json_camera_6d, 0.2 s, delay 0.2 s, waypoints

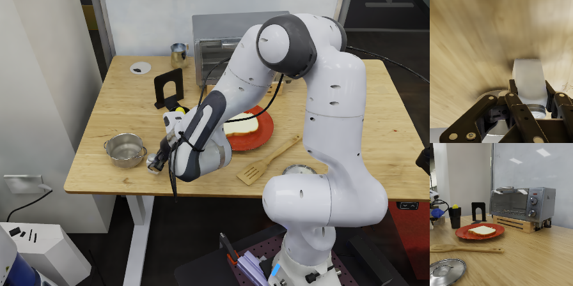R -198 65 1208, -55 43 71, -29 70 -65, 34. Camera 969, 0 -68 -73
{"arm": {"position": [-0.198, 0.065, 1.208], "rotation": [0.781, 0.565, 0.264, -0.290, 0.703, -0.649], "gripper": 0.034}}

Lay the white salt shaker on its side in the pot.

{"arm": {"position": [-0.200, 0.011, 1.151], "rotation": [0.878, 0.379, 0.293, -0.161, 0.809, -0.566], "gripper": 0.000}}
